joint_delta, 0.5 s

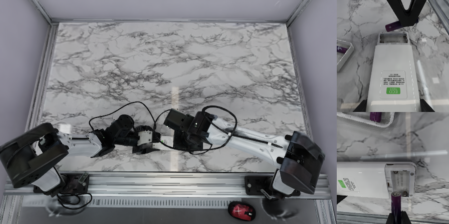R joints 63 108 77 -54 -12 69, 138 -60 56, -14 17 -98, -11 -98 -16, 9. L joints -52 105 31 35 33 23, 160 41 13, -3 -85 -53, -100 3 0, 55. Camera 20 -7 863, 30 0 -95, 1 -100 0

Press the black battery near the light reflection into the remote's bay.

R491510473545487491494 L500500500500500500494
